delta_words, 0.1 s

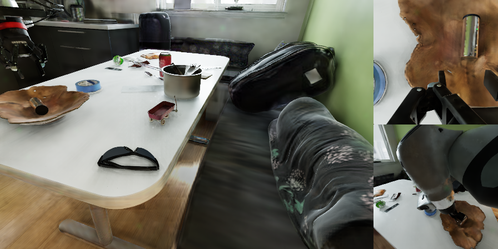R -511 202 645, 33 90 -30, -61 -4 -79, 55. Camera 309, 2 50 86, 100 -4 0

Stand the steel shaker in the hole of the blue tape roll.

R left 3 up 11 near 17 tipnear 1 cw 4 tipright 4 close 1
